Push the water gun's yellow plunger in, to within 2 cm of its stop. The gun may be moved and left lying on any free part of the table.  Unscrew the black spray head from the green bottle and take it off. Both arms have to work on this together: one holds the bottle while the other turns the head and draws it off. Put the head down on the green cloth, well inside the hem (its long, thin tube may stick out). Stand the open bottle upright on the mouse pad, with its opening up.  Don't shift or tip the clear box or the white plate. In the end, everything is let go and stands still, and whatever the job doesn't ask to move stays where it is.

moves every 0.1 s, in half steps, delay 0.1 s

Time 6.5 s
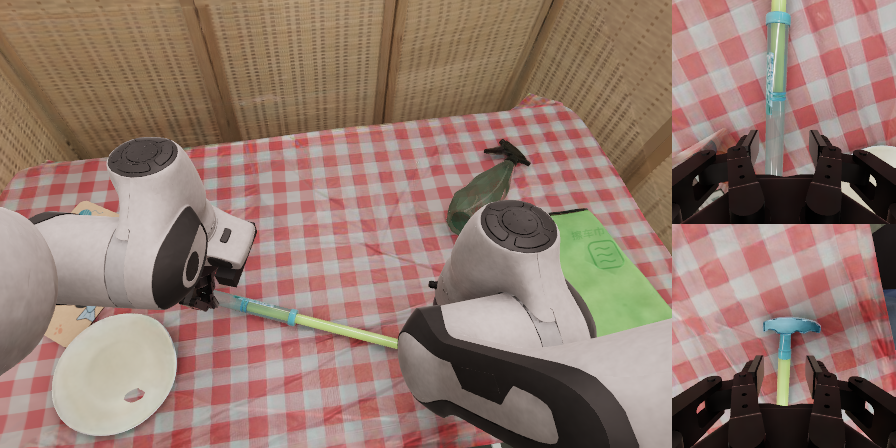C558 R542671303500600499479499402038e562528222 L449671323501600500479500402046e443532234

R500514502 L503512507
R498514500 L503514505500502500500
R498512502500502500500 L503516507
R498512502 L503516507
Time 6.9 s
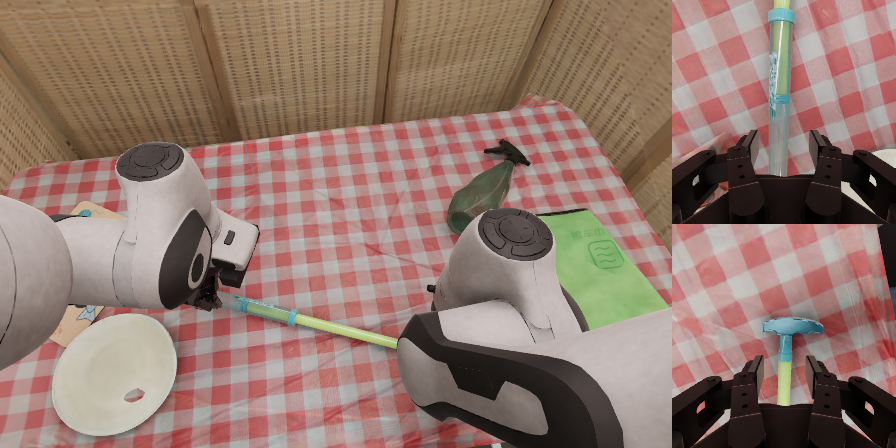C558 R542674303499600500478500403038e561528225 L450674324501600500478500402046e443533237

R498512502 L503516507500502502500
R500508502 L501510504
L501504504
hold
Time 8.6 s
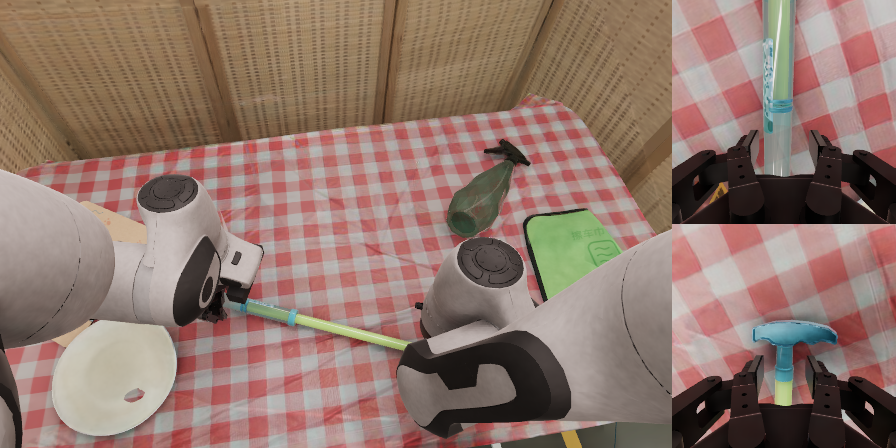C558 R540689303500600500477500403038e560532245 L449689324500600499477499403046e443540250

R500514502 L502516502
R500510500 L500508502
R500504500500500500462 L500502502500500500460
R500500500500500498462 L500500502500500500460
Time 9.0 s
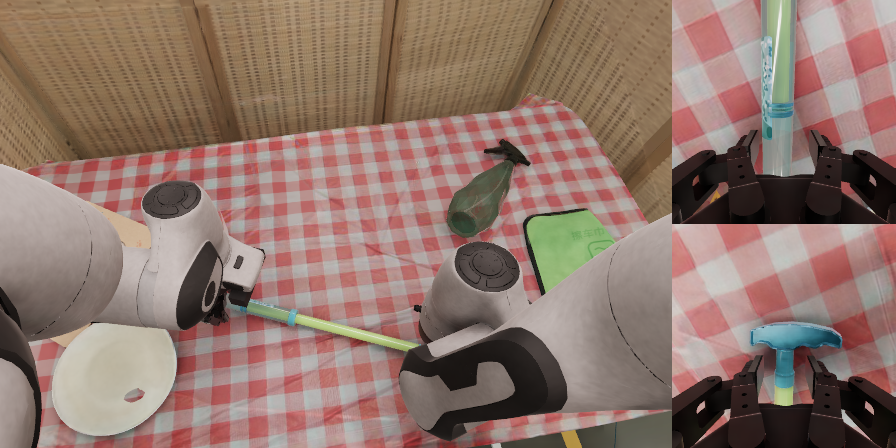C558 R540691303499600500477500403036e560533249 L449692324500600499477499403044e443541252

R500500500500500498466 L500500500500500500460
R500500500500500500475 L500500500500500500466
R502500500500500500483 L500500500500500500475
R502500500500500500483 L500500500500500500475
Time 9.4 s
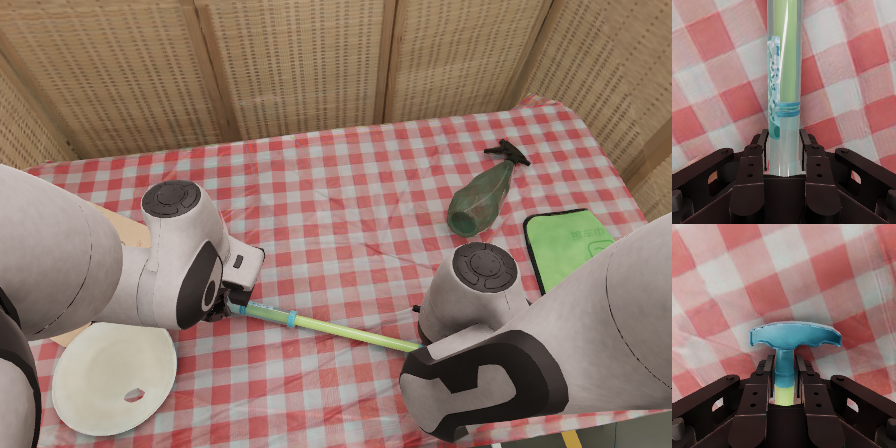C558 R540691303500600500477500403017e560533249 L449691324500600500477500403025e443541252

R502500500500500500483 L500500500500500500475
hold
hold
hold
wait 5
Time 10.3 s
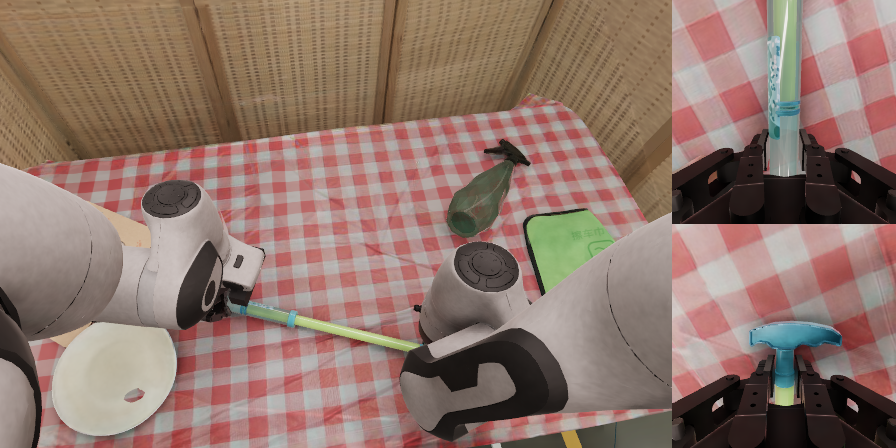C558 R541691303500600500477500403017e560533248 L449691324500600500477500403025e443541251

R480492497 L497492493
R462484495 L496484487
R442486496 L497486483
R437492501 L500492486
R436502505 L502502490
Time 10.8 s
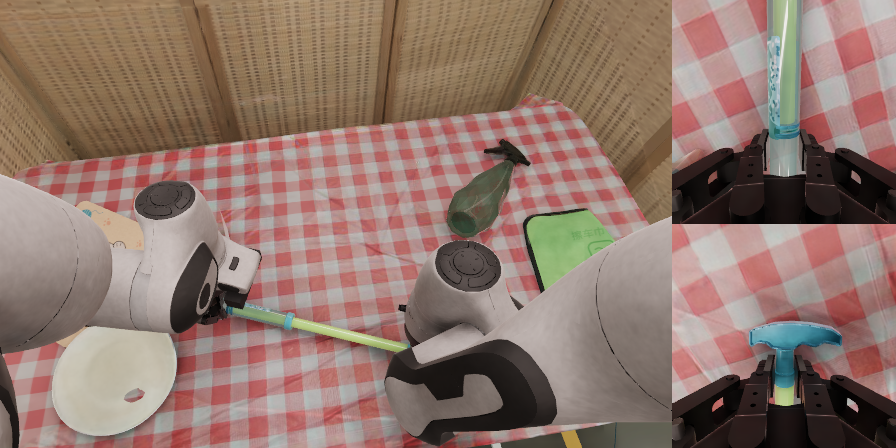C558 R533689302500600500477500403017e558533246 L448689322500600499477499403025e443539249

R435502509 L503500494
R431500512 L503498494
R431498512 L503498496
R430500516
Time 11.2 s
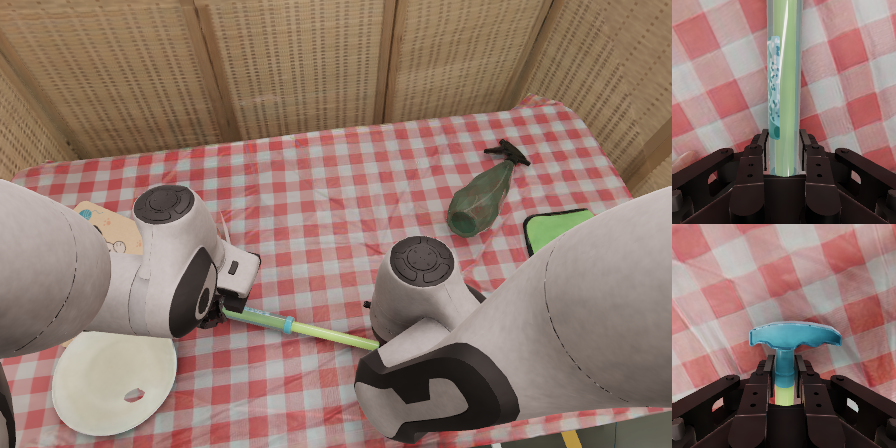C558 R521689304500600500477500403017e554534249 L448690321500600499477499403025e443539249

R428500516
R432500517
R441500512
R452500510
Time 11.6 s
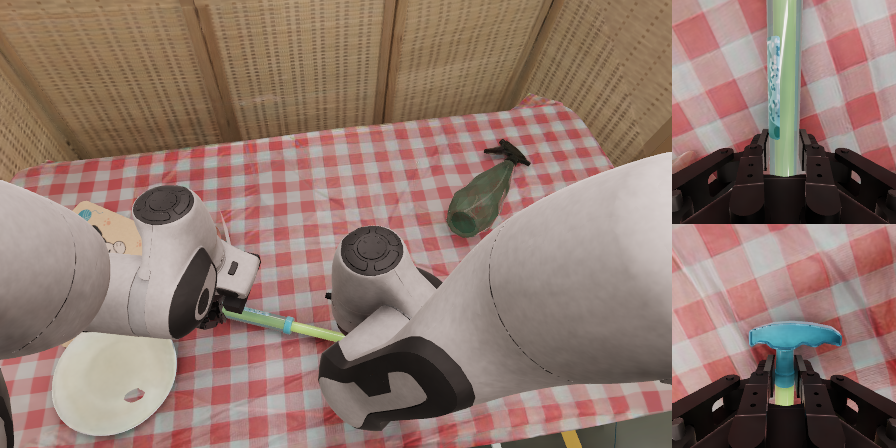C558 R508689307500600500477500403017e550537253 L448690321500600499477499403025e443539248

R473500505
R477502504
R477504504 L500502500
R471506505
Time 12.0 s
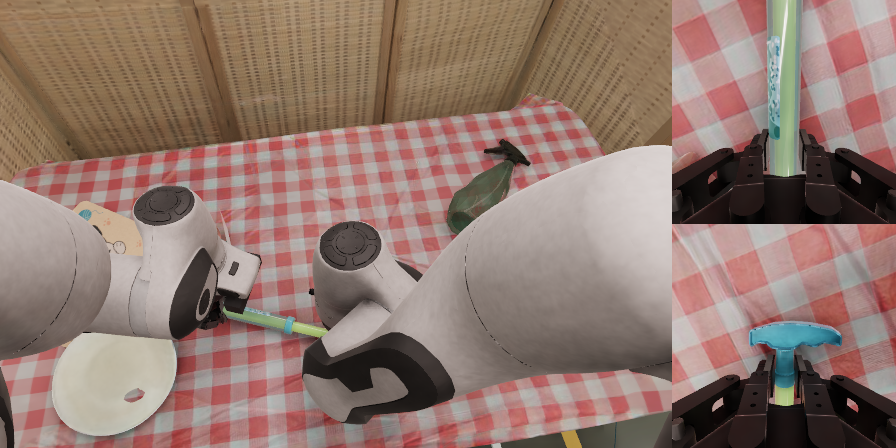C558 R502689308500600500477500403017e548538254 L448690321500600500477500403025e443539249

R475504504
R481504503 L502502502
R483504503 L502502502
R481504503 L500504502
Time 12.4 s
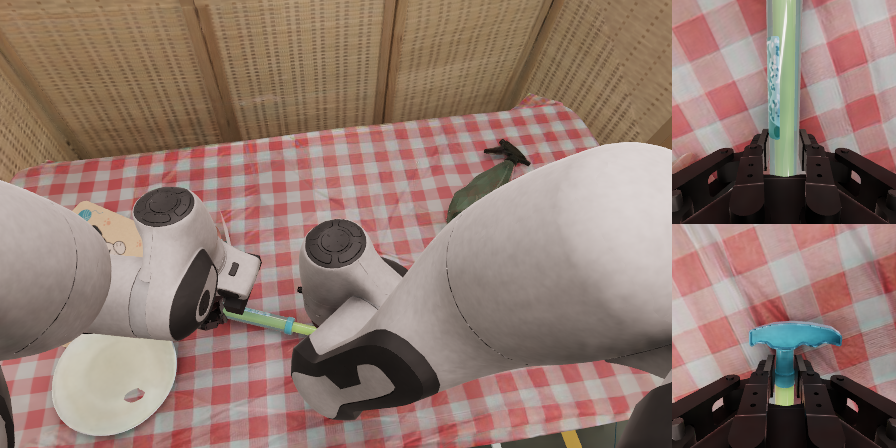C558 R498690309500600500477500403017e546539256 L448690321500600500477500403025e443539249

R481504503
R486502500
R490502498
R492502499
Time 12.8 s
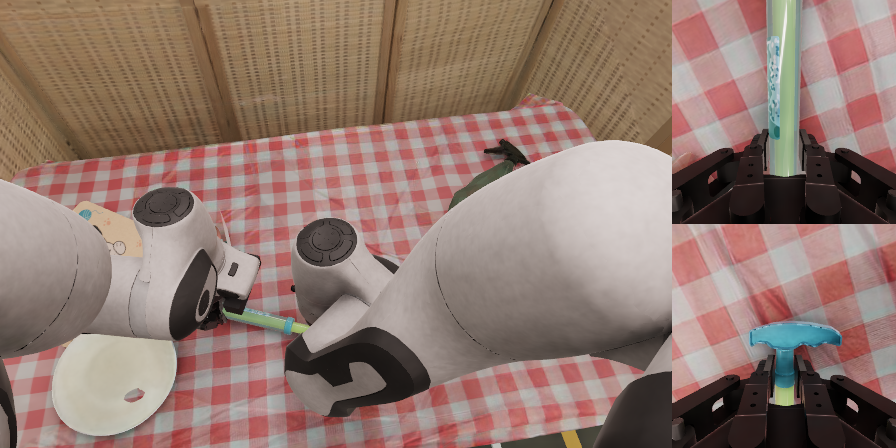C558 R496690310500600500477500403017e546540257 L448690321500600499477499403025e442539249

R492502499
R492502499
R492502499
R492500499
R492500499
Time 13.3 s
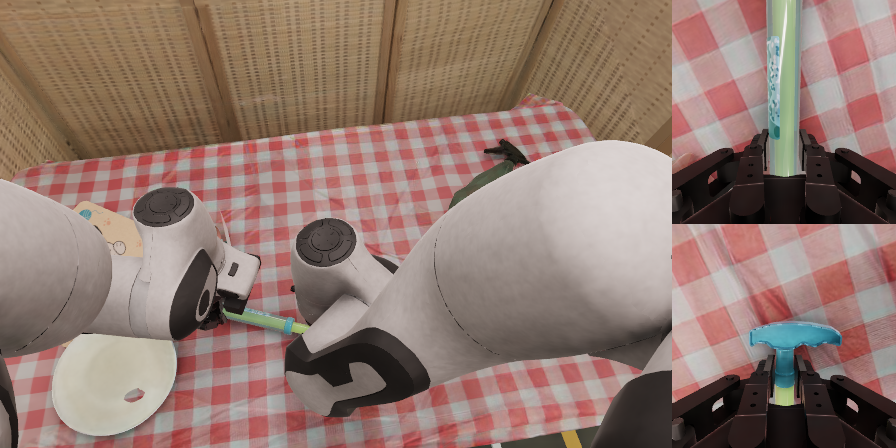C558 R496690310500600500477500403017e545540257 L448690321500600499477499403025e442539249

R492500499
R496500499500500500521 L502500500500500500521
R500500500500500500521 L500500500500500500521
R500500500500500500521 L500500500500500500521
R500500500500500500512 L494502497500500500514
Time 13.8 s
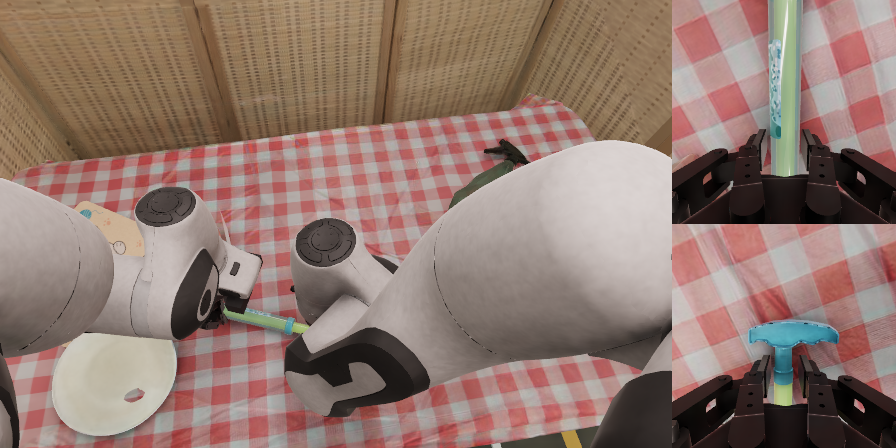C558 R496690310500600500477500403030e545540257 L448690321500600500477500403036e443539249

L494502497500500500506
hold
hold
hold
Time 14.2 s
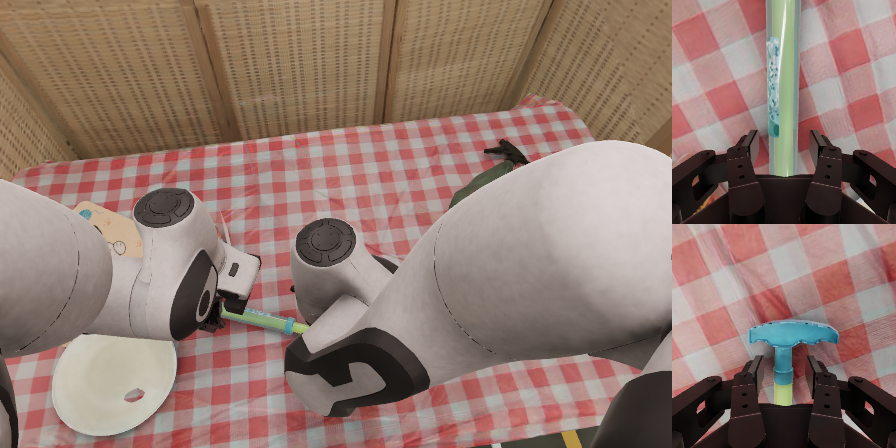C558 R496690310500600500477500403038e546539256 L448690321500600500477500403046e442539249

R502470502500500500540 L498486500
R503440505500498500540 L498472500
R506420503500498500540 L498462498
R520434512498494500535 L501464496
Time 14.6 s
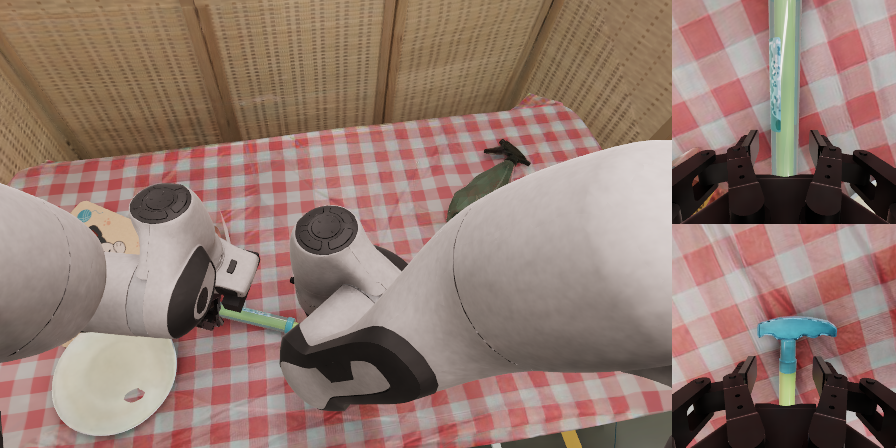C558 R497683311500600501478501402055e548537252 L448687321500600500477500403046e442538247

R532454524498490502526 L503468496
R540458536497488504517 L502468498
R540456537499486504508 L502466498498498500500
R538460535498484502500 L504466499
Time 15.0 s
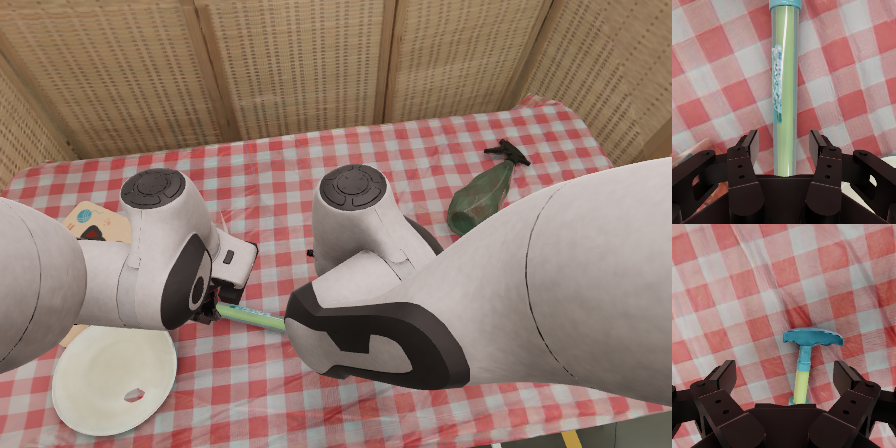C558 R504672317499600500486500401085e553533245 L448680321500600500477500403046e443535241

R542466538498486502500 L506468501500496500500
R547474543498484502500 L510468504
R547478545500482502500 L510468502498496502500
R547482545500484502500 L512468500
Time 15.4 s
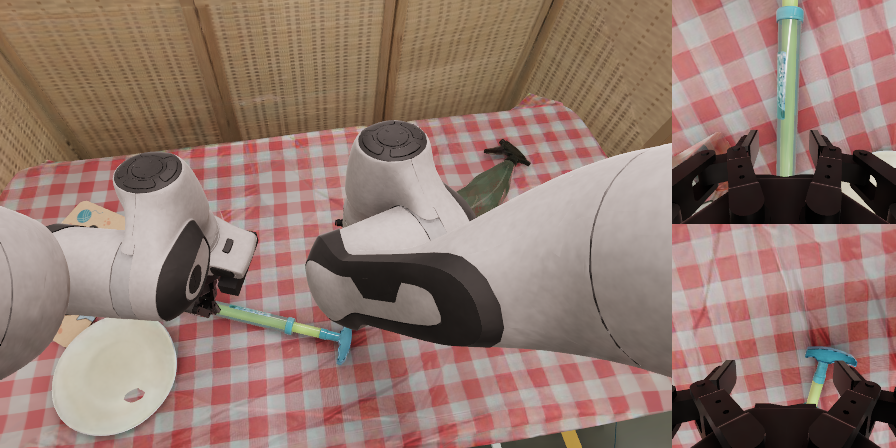C558 R513665326498600499498499400085e556532243 L449674322500600500479500402046e443533236

R547486547499482504500 L511468504500494502500
R549492547497482504500 L511470504500492502500
R549494547497482504500 L511472504499494504500
R547496547497482504500 L513474508499492504539
